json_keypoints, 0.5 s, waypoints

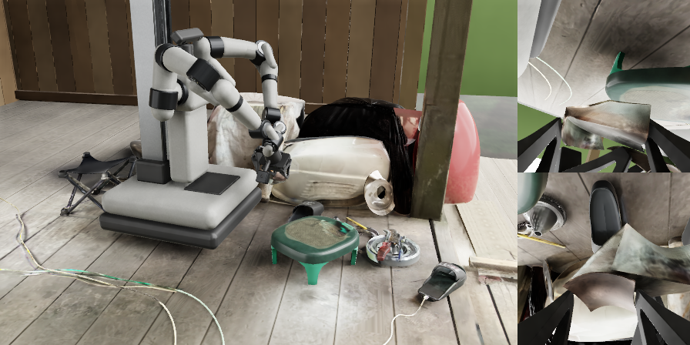R 352 3 269, 14 53 -84, -97 23 -1, 50. L 286 34 255, 12 -63 -76, 82 50 -28, 66. Camera 853 -1665 912, -31 89 -34, 94 33 0
{"right": {"points": [335.8, -60.8, 369.6, 386.3, -5.4, 269.6, 318.2, 10.6, 268.6]}, "left": {"points": [270.8, 109.8, 347.2, 320.7, 55.6, 243.3, 250.7, 12.3, 267.6]}}

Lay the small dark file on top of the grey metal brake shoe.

{"right": {"points": [316.9, -62.1, 367.9, 362.8, -6.9, 267.0, 303.2, 8.0, 266.7]}, "left": {"points": [273.6, 108.5, 349.5, 317.4, 49.5, 248.3, 260.1, 14.5, 268.2]}}
